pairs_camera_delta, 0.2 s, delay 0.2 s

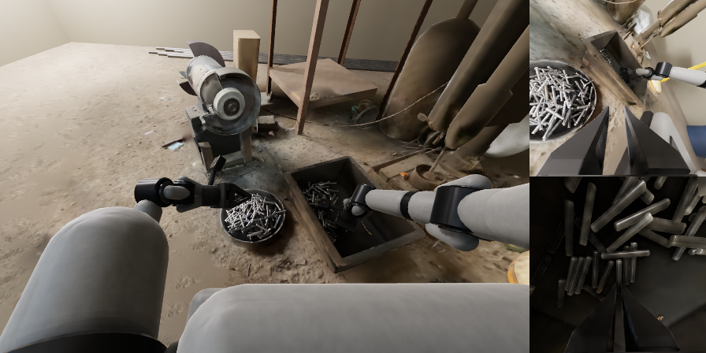R 285 199 821, -8 66 75, 51 -62 60, 7. L -56 60 639, 83 8 55, 56 -13 -82, 23. Base. Camera 748, 0 -69 -72

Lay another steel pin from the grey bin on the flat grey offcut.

R: position x=-6 y=+3 z=-10 rotation rx=+1.0 ry=-6.3 rz=+0.6 grip=-7 | L: position x=+0 y=+0 z=+0 rotation rx=+0.0 ry=-0.1 rz=+0.1 grip=+1 | base forward=+0 left=+0 turn_left=+0.0
